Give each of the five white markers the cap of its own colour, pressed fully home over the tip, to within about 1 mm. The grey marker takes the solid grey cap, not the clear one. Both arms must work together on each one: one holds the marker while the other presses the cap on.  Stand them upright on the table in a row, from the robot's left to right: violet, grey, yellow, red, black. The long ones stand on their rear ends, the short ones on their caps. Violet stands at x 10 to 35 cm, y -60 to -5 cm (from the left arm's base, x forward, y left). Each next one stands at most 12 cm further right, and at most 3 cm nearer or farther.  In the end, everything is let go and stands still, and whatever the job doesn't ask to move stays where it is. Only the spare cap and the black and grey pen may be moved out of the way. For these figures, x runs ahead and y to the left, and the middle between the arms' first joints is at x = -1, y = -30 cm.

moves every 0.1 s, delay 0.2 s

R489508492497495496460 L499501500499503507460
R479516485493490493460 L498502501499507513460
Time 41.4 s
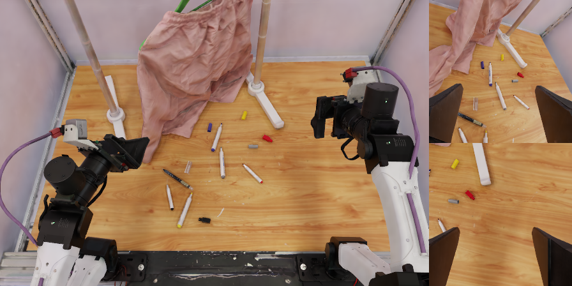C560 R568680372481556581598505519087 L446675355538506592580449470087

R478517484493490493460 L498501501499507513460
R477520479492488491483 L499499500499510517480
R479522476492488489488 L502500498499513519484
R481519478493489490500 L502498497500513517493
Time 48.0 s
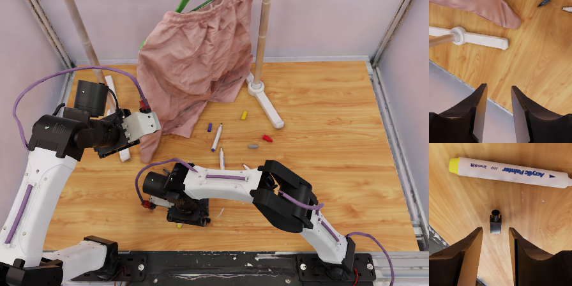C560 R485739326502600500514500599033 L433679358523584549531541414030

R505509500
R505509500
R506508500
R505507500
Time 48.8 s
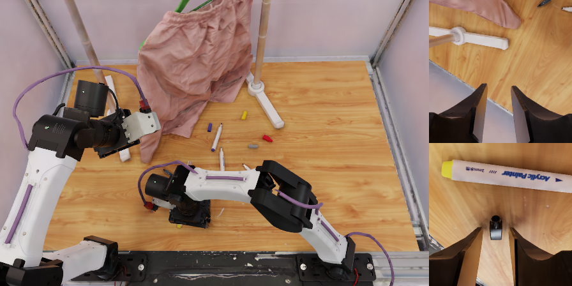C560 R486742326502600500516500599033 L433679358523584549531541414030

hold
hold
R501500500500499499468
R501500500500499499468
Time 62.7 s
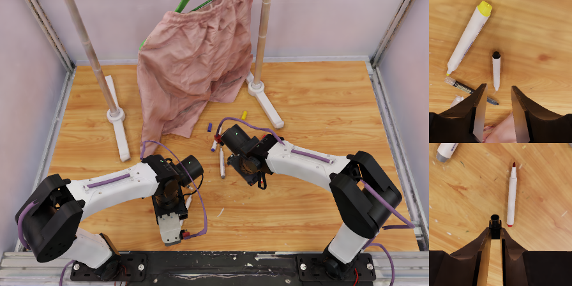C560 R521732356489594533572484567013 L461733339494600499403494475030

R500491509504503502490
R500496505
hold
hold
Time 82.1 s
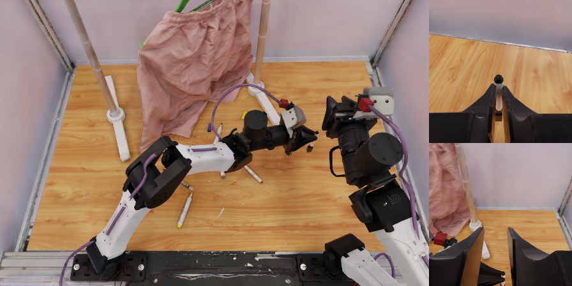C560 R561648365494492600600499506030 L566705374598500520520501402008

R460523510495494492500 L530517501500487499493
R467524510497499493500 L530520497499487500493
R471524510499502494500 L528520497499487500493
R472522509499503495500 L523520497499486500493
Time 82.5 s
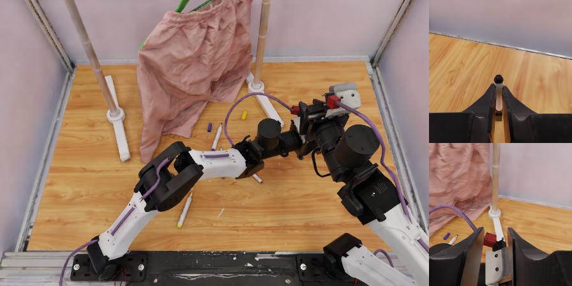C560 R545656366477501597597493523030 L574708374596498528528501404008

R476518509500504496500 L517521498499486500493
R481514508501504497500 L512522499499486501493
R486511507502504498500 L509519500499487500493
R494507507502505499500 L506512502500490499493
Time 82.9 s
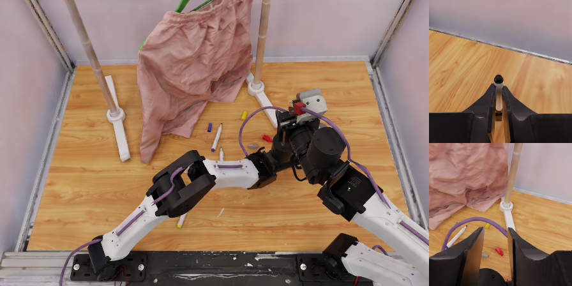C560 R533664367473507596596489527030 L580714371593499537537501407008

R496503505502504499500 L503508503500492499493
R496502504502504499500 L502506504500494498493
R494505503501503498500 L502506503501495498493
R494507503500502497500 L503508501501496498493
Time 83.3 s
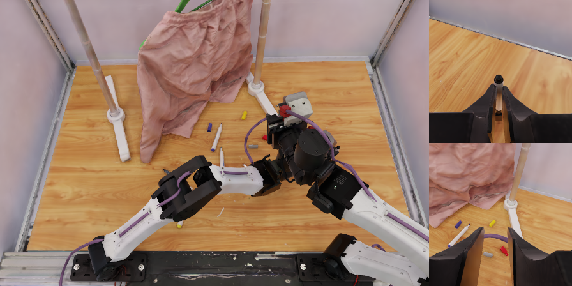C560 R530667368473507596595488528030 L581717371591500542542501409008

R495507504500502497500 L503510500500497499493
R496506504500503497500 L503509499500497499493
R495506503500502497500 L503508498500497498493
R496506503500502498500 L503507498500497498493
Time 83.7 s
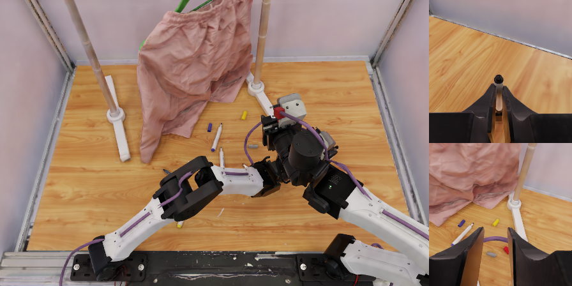C560 R527669368471508596595487529030 L581719372590500544544501410008

R499503503500503498500 L503507498
R501502504501503498500 L503507498
R502502503501504498500 L503506499
R503501504501504499500 L503505498
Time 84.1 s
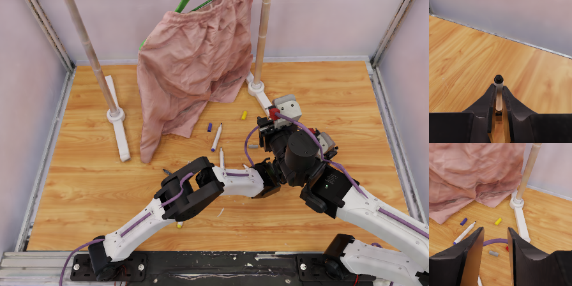C560 R525670367470509595594487531030 L581720371590499544544501410008

R503501504501504499500 L503505498
R503501504501504498500 L502501499
R503501503501503498500 L501497500
R502501502 L500495502
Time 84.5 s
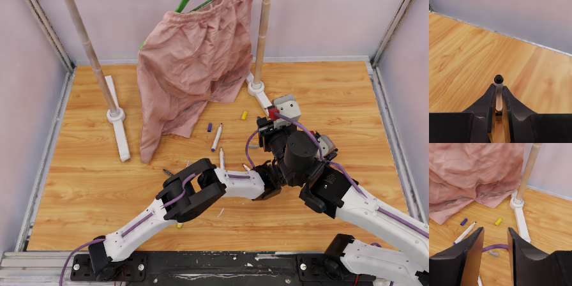C560 R526670368472509596595487529030 L582722371589499546546501411008

L500496502
L500498501
hold
hold
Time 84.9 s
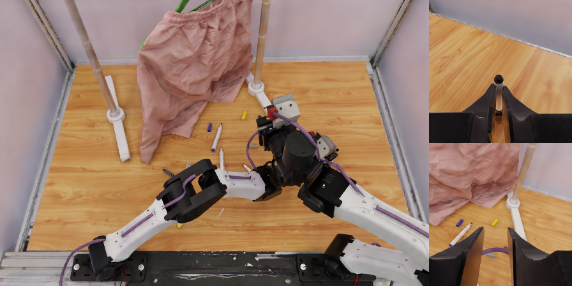C560 R526670368474508596595485527030 L582721371589498546546501411008

hold
L500502500500503500493
L500504499500505499493
L500505499500504499493
L501507497500504499493
L501509498499503500493
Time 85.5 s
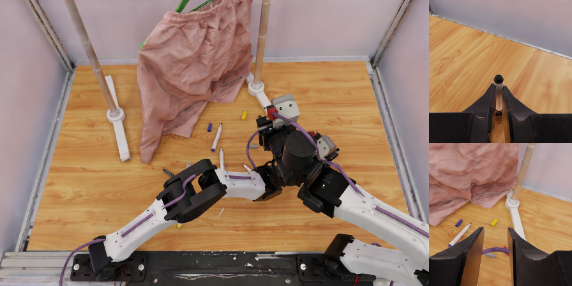C560 R526670368474508596595485527030 L582720370589497545545501411008

L500509498499503501493
L500507498499503501493
L500505498499503501493
L500505499
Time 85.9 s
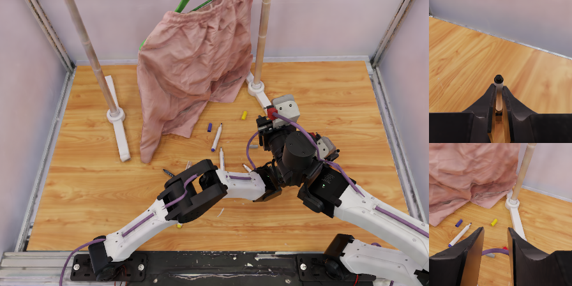C560 R526670368474508596595485527030 L583721370590497544544501410008

L500505499
L500505499
L499505500
L499505501
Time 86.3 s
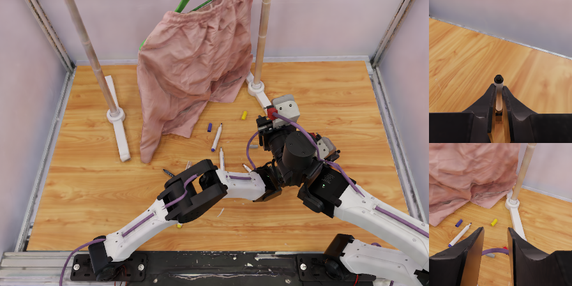C560 R526670368474508596595485527030 L583721369590497543543501410008

L498505502
L499505502
L499504501
L499503500
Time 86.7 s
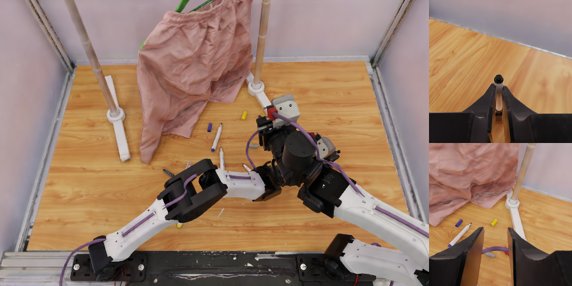C560 R526670368474508596595485527030 L583722370591497542542501409008

hold
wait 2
L500501499500500500533
L500501500500500500533
L500501500500500500529
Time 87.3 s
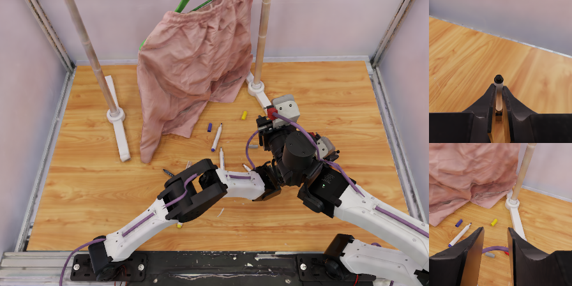C560 R526670368474508596595485527030 L583722370591497542542501409011

hold
hold
hold
hold
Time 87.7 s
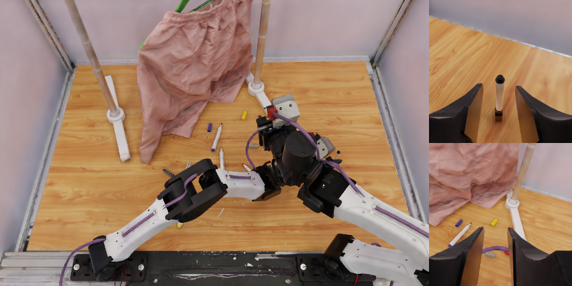C560 R526670368474508596595485527030 L583722370591497542542501409040

R506498488496497498500
R512496476493493496500
R518489465492491496500 L486498493
R520478459493490498500 L473495487
R515475465495491500500 L469492485
R515484464493491499500 L476464493502504498500
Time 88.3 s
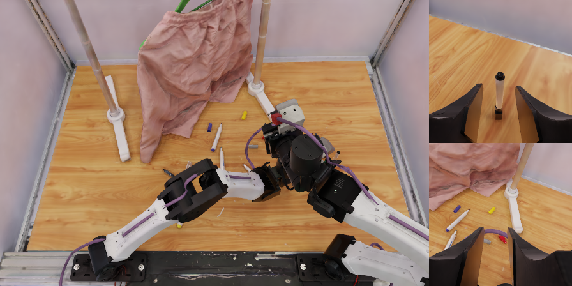C560 R532670361470515594593482533030 L579729368591502542542501409040

R517493462491491497500 L485436501504508495500
R517496464491491498500 L490430505504510495500
R512510471490491498500 L487440516503512500494
R508525478489491499500 L486458523502515506494
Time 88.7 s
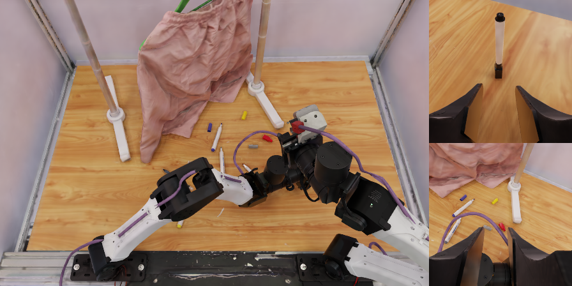C560 R537665351463521590589482541030 L572727366592506538538500408040

R504534483488491499500 L487474523501516510495
R500543491489492499500 L484477527502517511500
R494545497491492500500 L482473527502518510500
R489544502493492502500 L480471526503519510500
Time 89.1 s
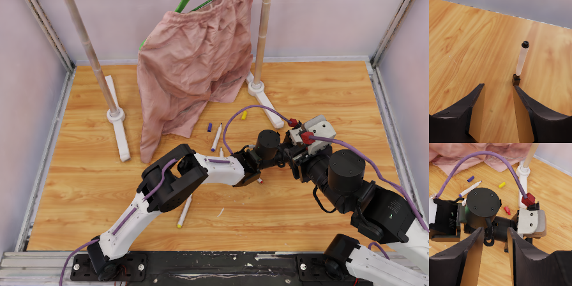C560 R540673346458530585586484549030 L566723376595513529529500404035

R486539507495493504500 L475474525503519510500
R484530511498493506500 L471479522503519510500
R482525514500494507500 L467488519502520511500
R480525517501494507500 L465497514501520511500
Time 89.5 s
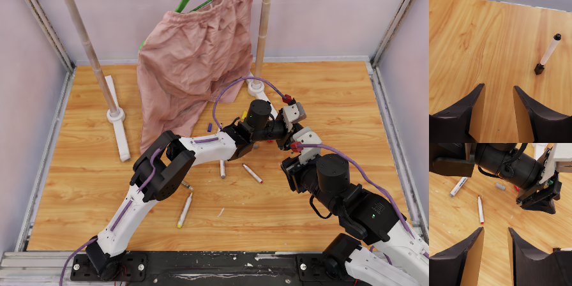C560 R539692346455542579583486554030 L558719388596522516516502401035

R479527519501494506500 L463503511500520511500
R480525520502494506500 L462514507499519512500
R480523522502495507500 L463525501498519513500
R479521523503495507500 L465529496498519513500
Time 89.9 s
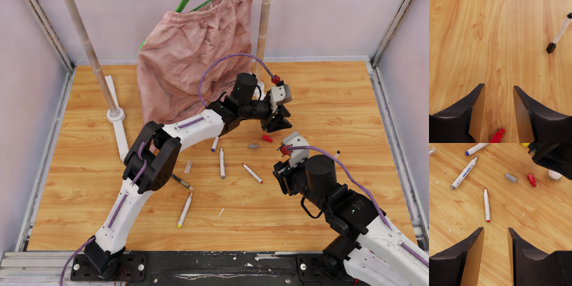C560 R536706349453548574581491558030 L547716397595530504503504400035

R479519523504495507500 L466527493498519512500
R479518524504495508500 L471523490498518511500
R480513523505495508500 L476519488498517509500
R481508523505495508500 L480516485497515508500
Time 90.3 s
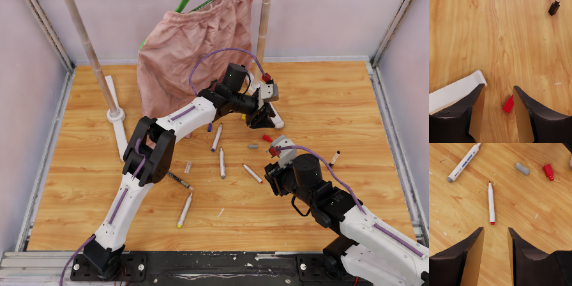C560 R532721353451553569579494561030 L537724401591541492490502401035

R482500521507496509500 L484514484497514507500
R485491518508496508500 L488509484497511504500
R488491515507497507500 L493507485497509503500
R490492514506497506500 L495506486497507502500
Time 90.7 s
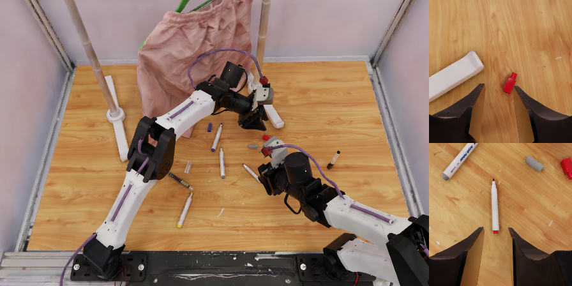C560 R529729357448554566578498563030 L533729400587547484481501402035

R491496513505498505500 L499504488497507501500
R492498511504498504500 L500504489497506501500
R492496510504498504500 L501503489497506500500
R493496510504498505500 L501502488497506500500
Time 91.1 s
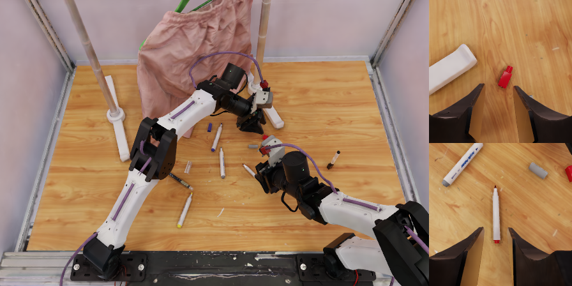C560 R527731358446553566577499564030 L532732399585550481478500402035

R493496510504498504500 L501501488498506500500
R493497509504498504500 L502500488498506500500
R494494508504499504500 L502498487498506500500
R495491507504499504500 L502496488498505499500
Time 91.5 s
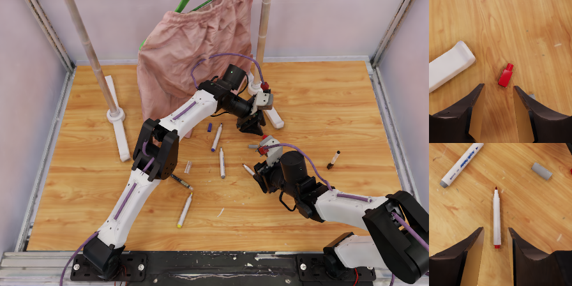C560 R526733359445553565576500565030 L532734399584551479476499403035

R496489506504499504500 L501495489498505499500
R497490506504499504500 L501495489498504499500
R496490506504499504500 L502495488498504499500
R497490506504499503500 L502495490498504498500
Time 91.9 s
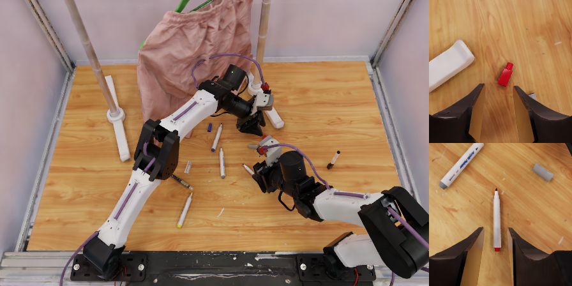C560 R525733360445552565576500565030 L532734399583551478476499403035

R497492505503499503500 L501495493498503498500
R498495503 L501496495
R499496502 L501496498
R499498501 L501497500
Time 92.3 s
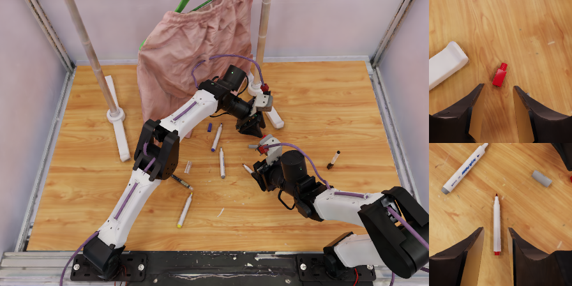C560 R525731361443549566576501565030 L532734397583550475473497404035

L501497501
L501498501
L501498501
L501498502
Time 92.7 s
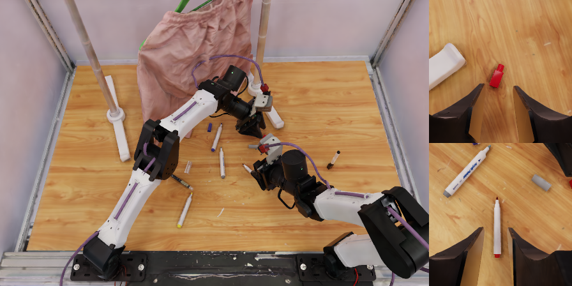C560 R525731361442548566575501566030 L532734396583549474472496404035

L501498501
L501498502
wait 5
R498508503 L504507499
R495513505 L508512498
R494517506 L510517498
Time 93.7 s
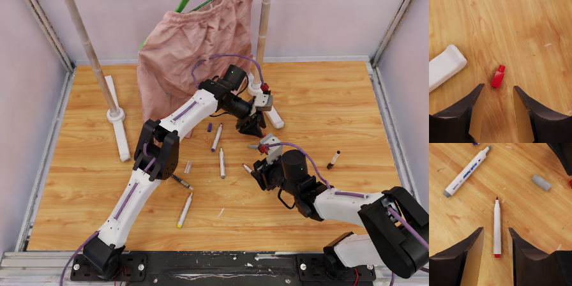C560 R524731361442548566575501566030 L532733397583549475472497404035

R494511507 L510520496
R493503509504501501500 L508524495498500503500
R493500509504501502500 L505526496497500503500
R493501508504501502500 L504524498497499503500
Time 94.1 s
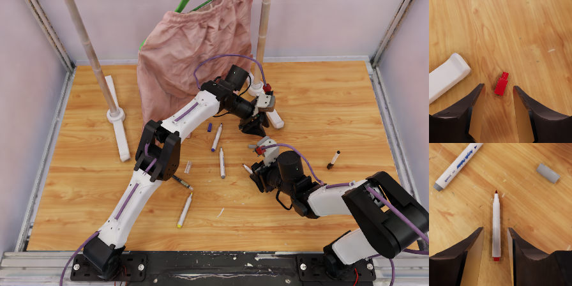C560 R524738362443551564575501566030 L535734397584548475471501404035

R494501508504501502500 L503521498498499503500
R494499508504501502500 L503517499499499502500
R494498508503501502500 L504514499
R494498507503501501500 L504515499
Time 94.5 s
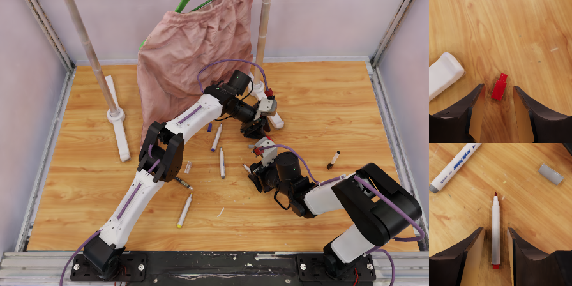C560 R523740363443551565575501566030 L536738396583548474470499404035

R495498506 L503516499498498503500
R496498504 L501516499498498503500
R497498504 L500516499498498503500
R497498503 L500513499498498503500
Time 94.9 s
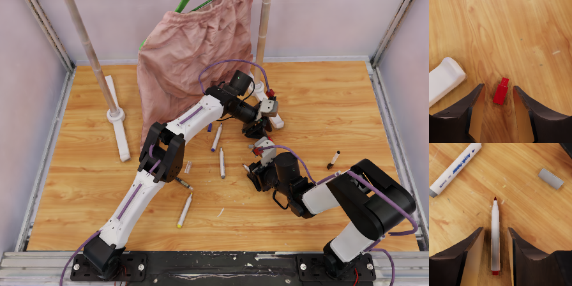C560 R522740364443549565575500566030 L537738396584548474470500405035

R497498503 L499513499498498503500
R497499503 L499513499498498503500
R497498503 L499513499498499503500
R498498503 L498513499499499503500
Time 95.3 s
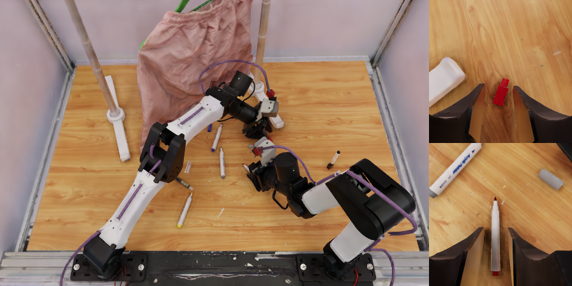C560 R522740364443549566575500566030 L538738396584548474471499404035

R499499502 L498512499499499503500
R499499502 L498505500
R499499501
hold
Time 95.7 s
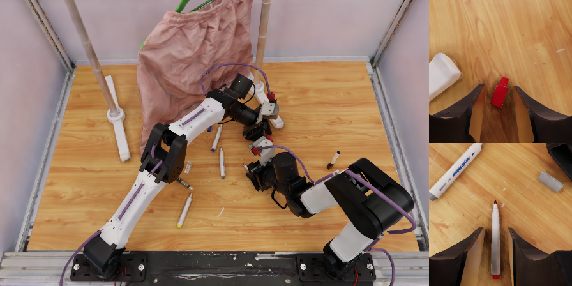C560 R522740365443549566576499565030 L537742396583549474471498404035

hold
hold
R500499500500500501471 L499500500500500501466
R500499500500500501471 L498500499500500501466
R500499500500500501481 L498499498499500501477
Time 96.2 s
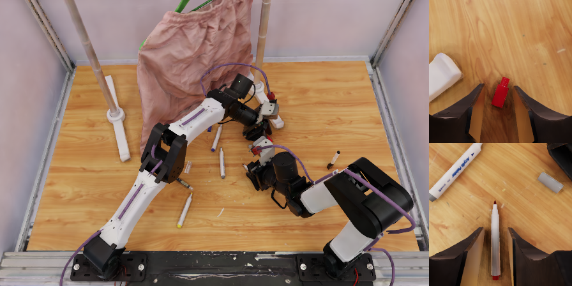C560 R522740365443549566576499565020 L538742396583549474472499404024

R500499500500500501493 L498499498499500501489
R500499500500500501493 L498499498499500501489
R500499500500500501493 L498499498499500501489
L498499498
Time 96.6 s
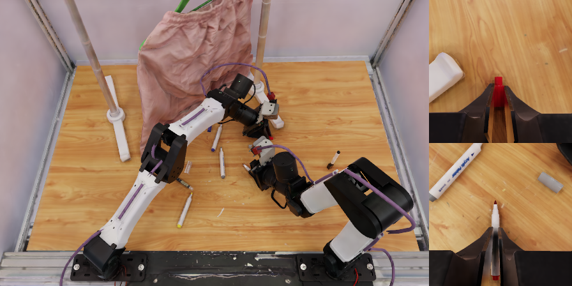C560 R521740365443549566576500565008 L538742396583549475472499404013

L499499498
L499499498
L499499498
hold
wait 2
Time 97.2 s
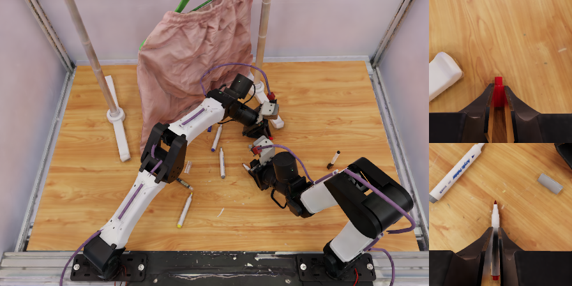C560 R521740365443548566576500565008 L537742396583549475472498404013

hold
R500489499 L497489498501500499490
R500477499498499500493 L495478496501500497490
R500467498496498500493 L493474495504499493490
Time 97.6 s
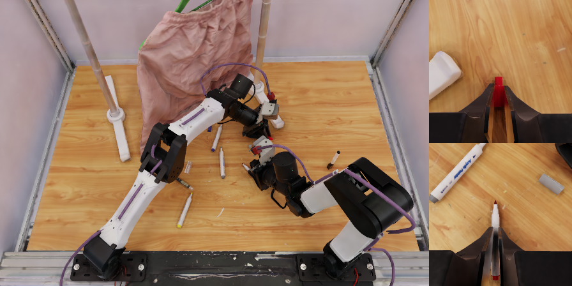C560 R521740365443548566576500565008 L537742396583550474472497404013

R499462499493497500493 L496470499508498488490
R499466496490496498493 L496461504512497483490
R501474491485495496493 L497452510517496478490
R501475486483495495493 L494440511520496474490
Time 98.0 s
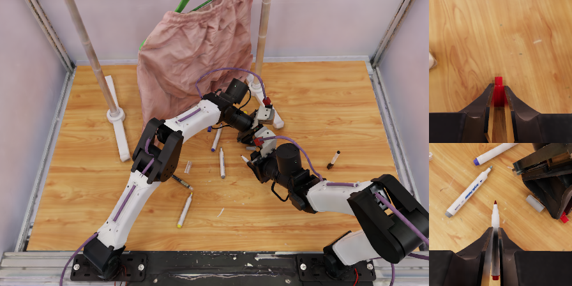C560 R519725367439544566574502567008 L531742387582551473473492404013

R501470485483495495493 L490430511523497471490
R500464484483494496493 L482419511526497468490
R502478484485496496493 L489427516523499472490
R502477483485496496493 L484426509523501472490
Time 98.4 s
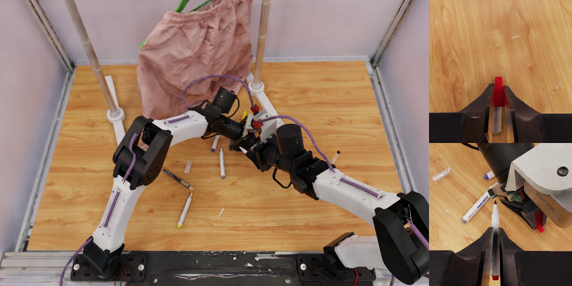C560 R517711367437550559571507570008 L525735383588543482478504402013

R502475482483495495493 L479426502524502472490
R499460483483494496493 L465428488524503473490
R494450485483493498493 L458422485527504472490
R497474483484494497493 L474429497525504476490
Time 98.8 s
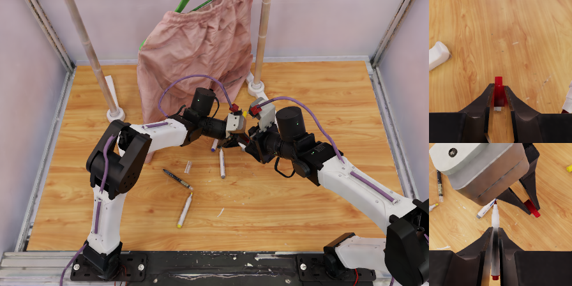C560 R516698366435555552568513572008 L516724379595531490484520403013

R497485479480494495493 L472432493527505477490
R497497477478493494493 L474442491525505480490
R492491479478493495493 L466450483524505482490
R490488481480492496493 L465448485525505482490
